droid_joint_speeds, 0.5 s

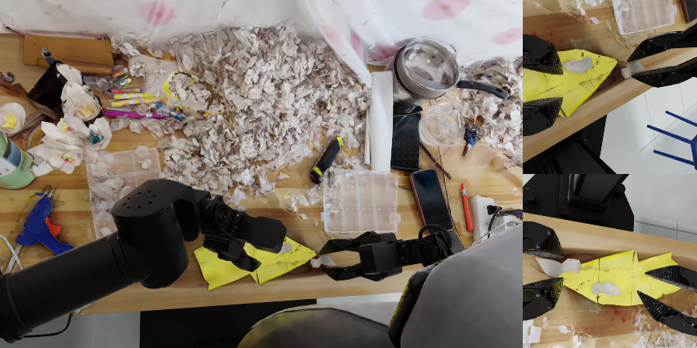R joints 35 -39 15 -142 40 29 74, 153 -124 56, -4 47 -88, 100 9 0, 26. L joints -18 53 -62 -130 -3 33 -56, 172 20 56, -28 -58 -77, -92 38 5, 28. Camera 151 200 860, 23 -23 -95, -5 -97 22

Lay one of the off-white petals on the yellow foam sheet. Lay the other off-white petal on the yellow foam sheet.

[-0.21, 0.20, 0.40, 0.08, 0.32, 0.17, 0.07, 0.75, -0.24, 0.22, -0.15, 0.41, -0.26, -1.36, -0.35, 0.69]
